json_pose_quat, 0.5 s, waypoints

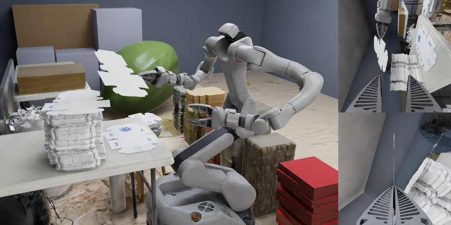R 479 -121 349, 93 28 24, 33 -38 -86, 1. L 339 262 241, 72 -69 0, -1 -1 -100, 69. Camera 965 1687 814, -32 -88 -34, -94 34 0
{"right": {"position": [0.479, -0.121, 0.349], "rotation": [0.504, -0.568, 0.242, -0.604], "gripper": 0.001}, "left": {"position": [0.339, 0.262, 0.241], "rotation": [0.275, -0.280, 0.649, -0.651], "gripper": 0.069}}

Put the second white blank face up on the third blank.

{"right": {"position": [0.397, -0.177, 0.273], "rotation": [0.258, -0.591, 0.052, -0.762], "gripper": 0.000}, "left": {"position": [0.339, 0.263, 0.239], "rotation": [0.276, -0.276, 0.654, -0.648], "gripper": 0.070}}
